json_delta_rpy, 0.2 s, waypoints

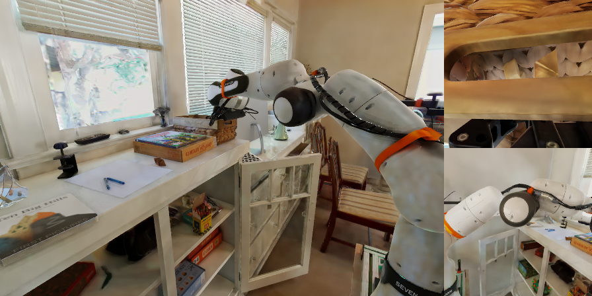R 833 -381 65, 56 -15 -81, 22 97 -3, 20. Camera 125 526 294, 56 -78 -29, -82 -57 -2

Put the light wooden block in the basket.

{"arm": {"position": {"x": 12.1, "y": -7.1, "z": -0.7}, "rotation": {"roll": 1.3, "pitch": -2.7, "yaw": -0.1}, "grip": 0.00}}
